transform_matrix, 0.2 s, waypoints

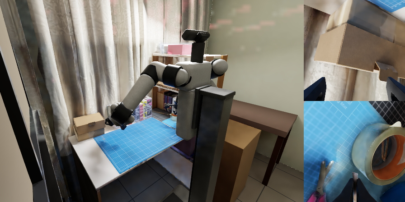R 353 -311 103, 35 -23 -91, 59 -70 40, 3. L 516 260 160, 79 24 -57, -42 88 -21, 61. Camera -440 664 679, 71 -62 -34, -66 -76 0
right matrix: 0.733 0.585 0.348 0.353 0.672 -0.703 -0.232 -0.311 0.109 0.403 -0.909 0.103; gripper: 0.003
left matrix: -0.452 -0.418 0.788 0.516 -0.400 0.885 0.240 0.260 -0.797 -0.207 -0.567 0.160; gripper: 0.061

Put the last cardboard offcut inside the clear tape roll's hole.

right matrix: 0.786 0.459 0.414 0.370 0.587 -0.764 -0.268 -0.327 0.193 0.454 -0.870 0.104; gripper: 0.000
